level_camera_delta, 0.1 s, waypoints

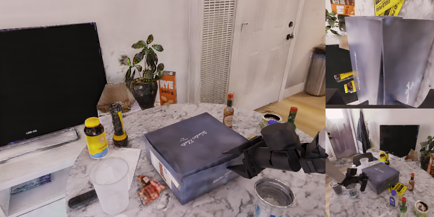R 189 467 547, -46 49 74, 28 87 -41, 47. Camera 586, -2 45 89, 100 4 0

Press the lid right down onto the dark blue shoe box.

R505511492477501486505
